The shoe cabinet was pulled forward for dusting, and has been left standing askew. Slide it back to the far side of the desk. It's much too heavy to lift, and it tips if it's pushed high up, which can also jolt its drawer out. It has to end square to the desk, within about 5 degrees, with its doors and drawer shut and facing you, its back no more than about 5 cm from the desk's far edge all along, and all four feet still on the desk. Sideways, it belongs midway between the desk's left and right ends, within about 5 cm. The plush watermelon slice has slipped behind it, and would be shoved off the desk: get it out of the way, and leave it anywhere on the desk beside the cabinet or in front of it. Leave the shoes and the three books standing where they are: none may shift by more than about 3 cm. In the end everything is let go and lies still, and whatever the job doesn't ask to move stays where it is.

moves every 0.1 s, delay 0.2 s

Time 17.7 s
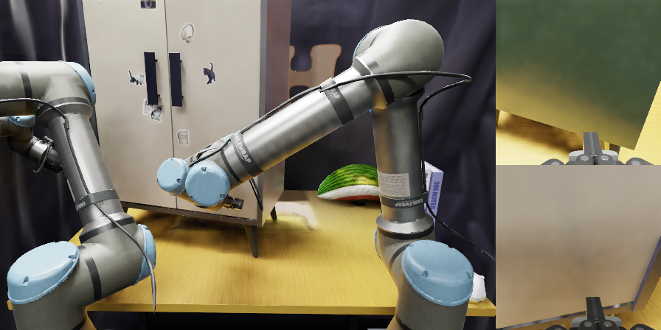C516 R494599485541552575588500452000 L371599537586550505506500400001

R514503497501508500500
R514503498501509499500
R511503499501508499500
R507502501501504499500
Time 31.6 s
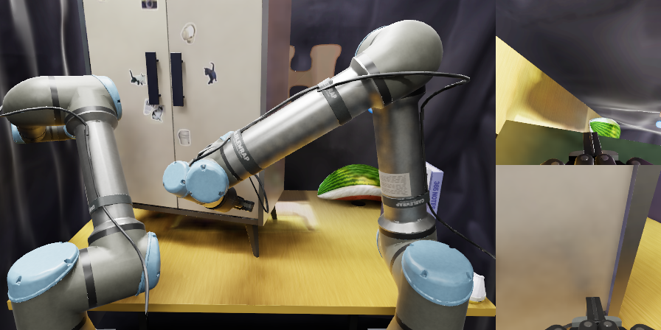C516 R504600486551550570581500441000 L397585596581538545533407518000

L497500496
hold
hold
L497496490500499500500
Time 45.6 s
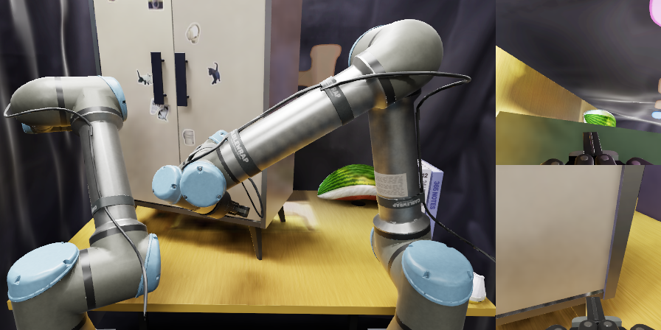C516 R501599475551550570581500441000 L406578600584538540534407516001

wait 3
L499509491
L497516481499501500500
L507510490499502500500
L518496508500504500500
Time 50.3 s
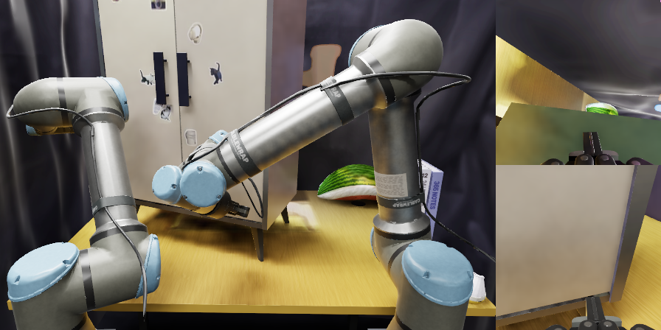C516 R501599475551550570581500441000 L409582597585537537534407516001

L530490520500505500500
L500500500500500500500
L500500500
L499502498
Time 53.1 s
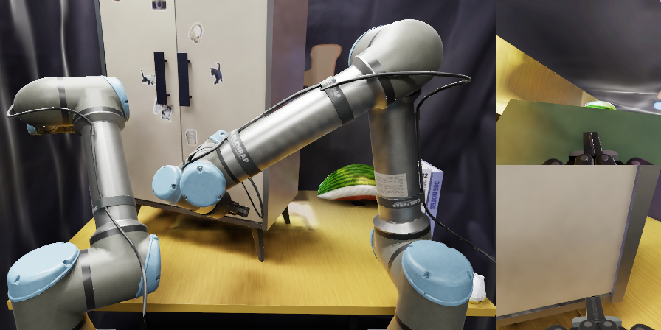C516 R501599476551550570581500441000 L412580598586538535535407514000

L500500500500500500500
L500500500
L493499493
L498501496
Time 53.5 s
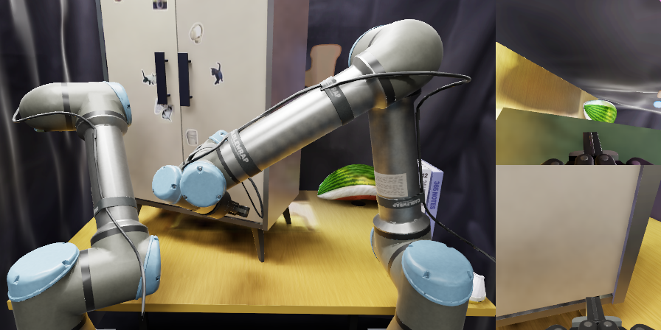C516 R501599476551550570581500441000 L413580601586538534535407514001

L496500498
hold
hold
hold
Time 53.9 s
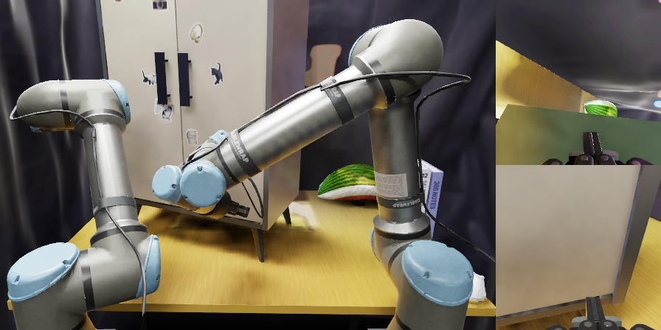C516 R501599476551550570581500441000 L412580599586538534535407514001

L499502496500499499500
L499504493500498499500
L509500501500500499500
L520494512500503500500
L529490520500505500500
L500500500500500500500
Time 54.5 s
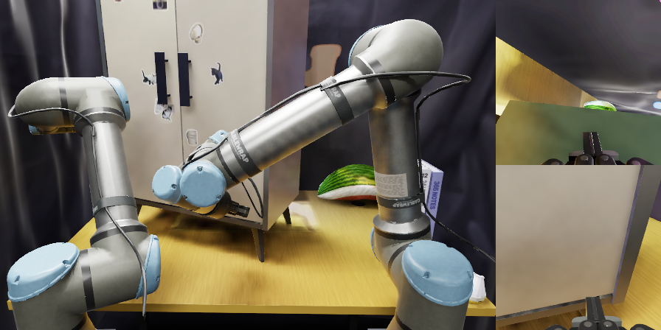C516 R501599476551550570581500441000 L414580599586537535534407514000

L500500500
hold
L499503499
hold
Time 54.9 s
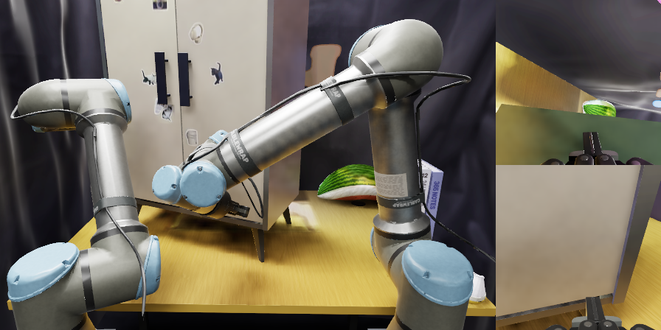C516 R501599476551550570581500441000 L414579599586537534535407513001

hold
L494504496499498500500
L488507491499497500500
L500503500499499500500
L517494512500503500500
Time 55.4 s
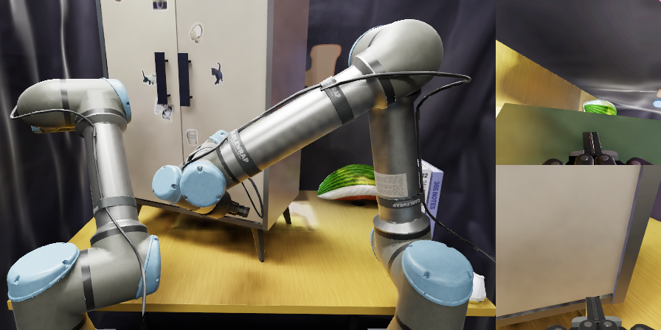C516 R501599476551550570581500441000 L413581598586537535534407514001

L532490522500505500500
L533491521500505500500
L500500500500500500500
L500500500
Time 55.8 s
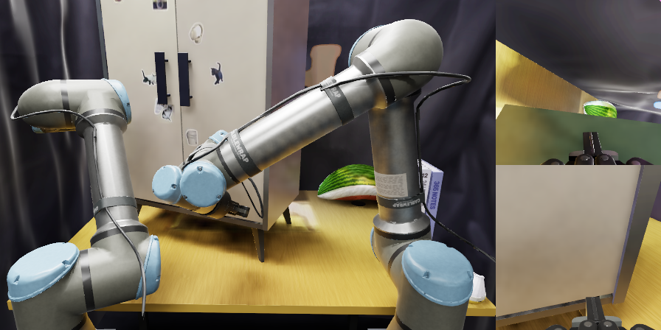C516 R501599476551550570581500441000 L414580600586538534535407515001

L485508483
L486510482
L495499499
L497502499
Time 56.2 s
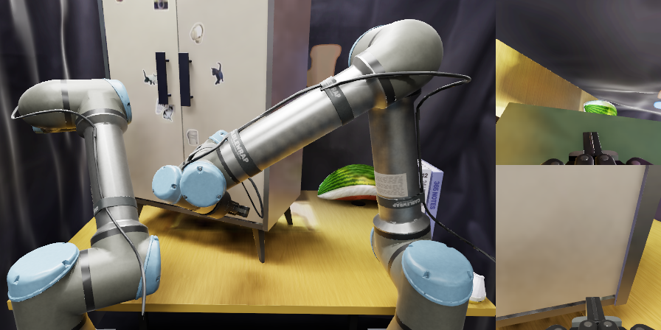C516 R501599476551550570581500441000 L414580600586538534535407514001

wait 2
L500503497
L500506493
L511502501501502500500
L522494512501504500500
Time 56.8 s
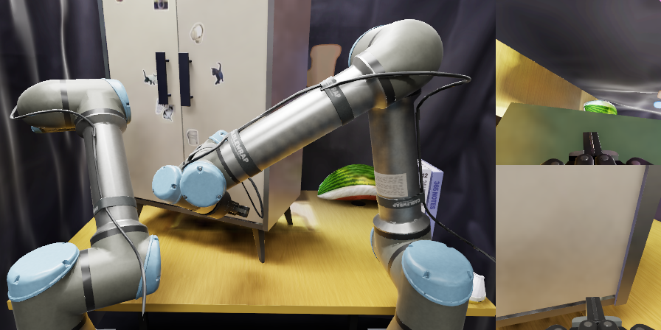C516 R501599476551550570581500441000 L413581598586538534535407515001

L532489521500505500500
L533491521499505500500
L500500500500500500500
L500500500
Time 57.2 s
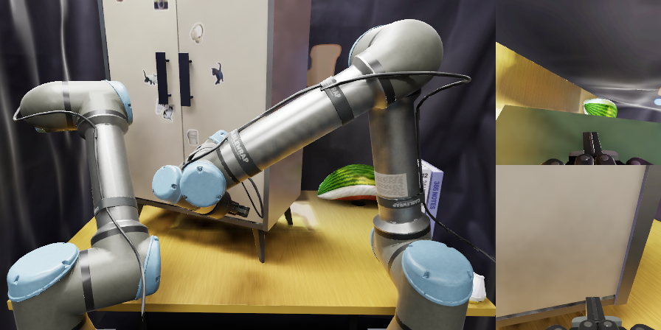C516 R501599476551550570581500441000 L416580600587538533535407513001

L481508482
L485509483
L495499499
hold
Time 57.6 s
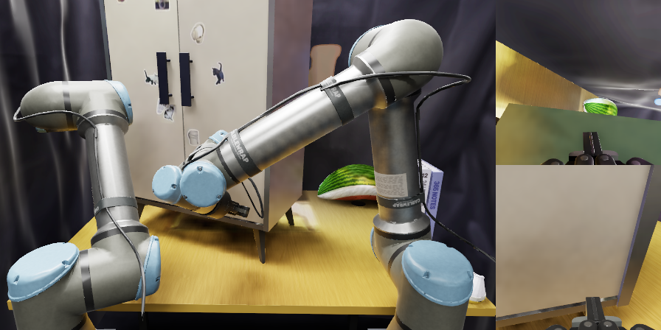C516 R501599476551550570581500441000 L415580600587538533535407513001

hold
L500503497
L499506493499499499500
L511501501499501500500
L522494512500503500500
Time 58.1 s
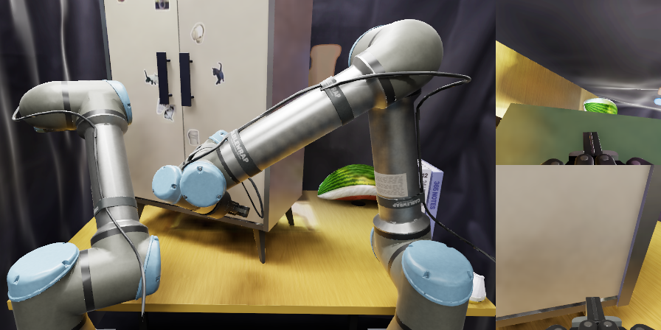C516 R501599476551550570581500441000 L415581599587538533535407513001

L533489521501505500500
L533492520500505499500
L500500500500500500500
L500500500
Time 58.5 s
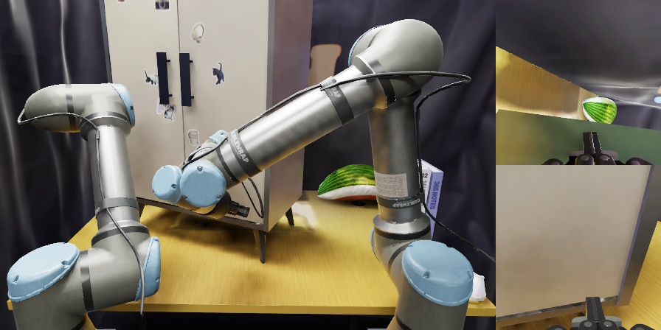C516 R501599476551550570581500441000 L417580601587538531536407513001

L499503499
L494504498
hold
hold
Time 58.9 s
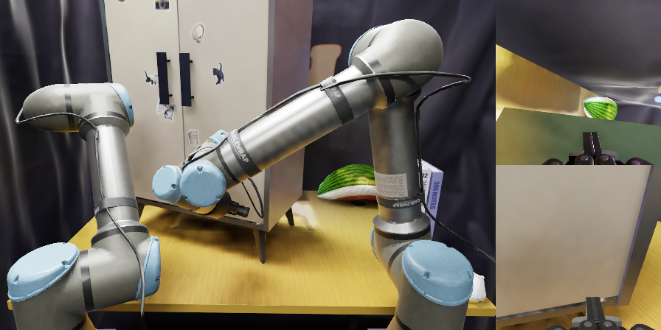C516 R501599476551550570581500441000 L417580602587538531536407512001

hold
L496505493499497499500
L491509486499496499500
L503502495499498499500
L518491510500502500500
L532486521500505500500
